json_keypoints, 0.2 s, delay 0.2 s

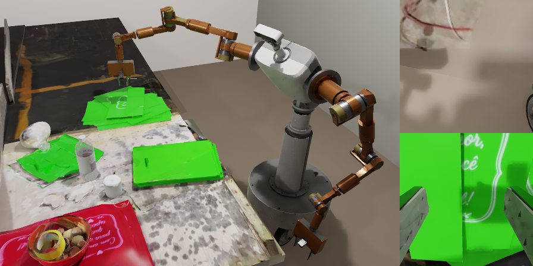R 740 -851 148, 0 0 -100, 89 -45 0, 42. L 378 444 -369, 23 -3 -97, 1 -100 3, 84. Base. Camera 1445 1112 1129, -46 -69 -56, -84 55 0
{"right": {"points": [739.0, -851.4, 268.3, 712.0, -837.6, 148.2, 767.2, -865.4, 148.4]}, "left": {"points": [349.7, 447.2, -252.3, 378.2, 392.3, -367.5, 377.6, 496.1, -370.3]}, "base": [0.0, 0.0, 0.000]}

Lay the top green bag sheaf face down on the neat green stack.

{"right": {"points": [739.1, -850.4, 268.3, 712.1, -836.6, 148.2, 767.1, -864.1, 148.4]}, "left": {"points": [349.6, 447.2, -252.1, 378.1, 392.8, -367.3, 377.6, 495.5, -370.1]}, "base": [-0.1, 3.1, 0.001]}
